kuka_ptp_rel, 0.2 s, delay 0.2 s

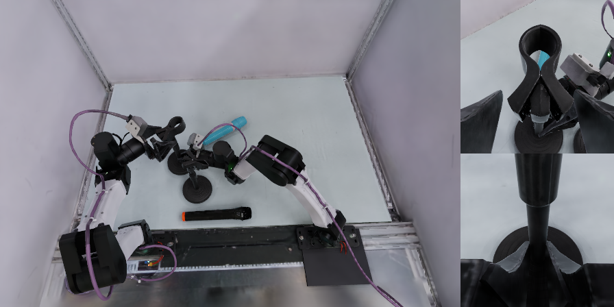R joints 52 138 69 67 -22 -1, 314 197 47, 28 96 -4, 96 -28 0, 17. L joints 11 59 27 22 58 7, 305 219 214, 67 -74 -7, -74 -67 2, 75. Camera -181 15 937, 49 -1 -87, -4 -100 -1

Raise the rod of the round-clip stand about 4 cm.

R: PTP_REL {A1 -0.05, A2 -0.03, A3 -0.14, A4 0.11, A5 -0.05, A6 0.01}
R: GRIP(0.0)
L: PTP_REL {A1 0.89, A2 -0.46, A3 -0.25, A4 -0.27, A5 0.96, A6 0.21}
L: GRIP(12.2)
